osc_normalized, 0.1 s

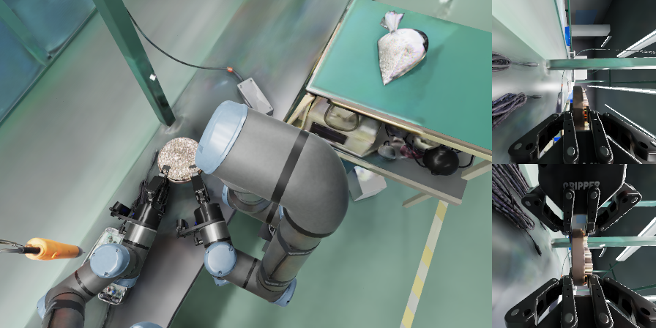R 321 -290 133, 73 -68 0, 0 1 100, 28. L 390 -253 133, 16 -99 0, 0 0 100, 28. Camera 49 -90 1073, 15 -29 -95, -89 -46 0

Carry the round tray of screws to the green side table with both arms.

[0.000, 0.000, 0.000, 0.000, 0.000, 0.000, 1.00, 0.003, 0.001, 0.002, 0.000, 0.000, 0.000, -0.28]
